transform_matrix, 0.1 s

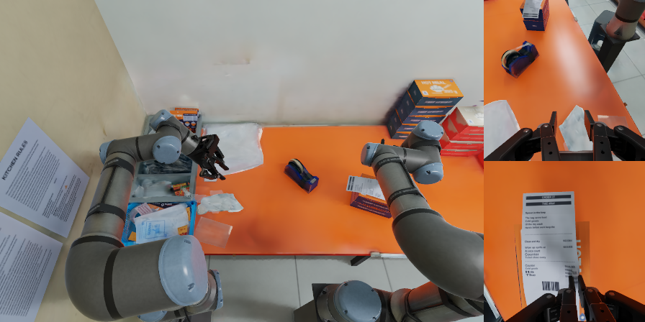R 446 -546 154, 0 0 -100, 93 -37 0, 8. L 426 107 253, -16 -59 -79, -97 26 0, 42. Camera -85 11 1090, 56 3 -83, 1 -100 -3
right matrix: 0.368 0.930 0.000 0.446 0.930 -0.368 0.002 -0.546 0.002 -0.001 -1.000 0.154; gripper: 0.008
left matrix: -0.203 -0.966 -0.163 0.426 -0.762 0.260 -0.593 0.107 0.615 0.004 -0.789 0.253; gripper: 0.042

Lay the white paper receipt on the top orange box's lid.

right matrix: 0.367 0.930 -0.004 0.449 0.930 -0.367 0.001 -0.549 -0.001 -0.004 -1.000 0.140; gripper: 0.000
left matrix: -0.202 -0.966 -0.162 0.426 -0.762 0.260 -0.593 0.107 0.615 0.004 -0.789 0.253
